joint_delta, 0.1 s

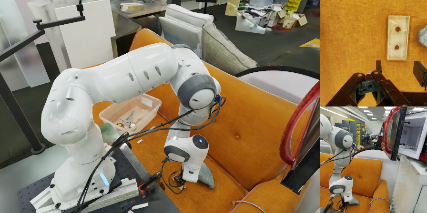R joints -24 69 10 -122 31 186 42, 372 -96 70, -5 13 -99, 100 -6 -6, 52. Camera -60 -482 1030, 46 63 -63, 81 -59 0

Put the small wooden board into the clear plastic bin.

R498505511503500514501499
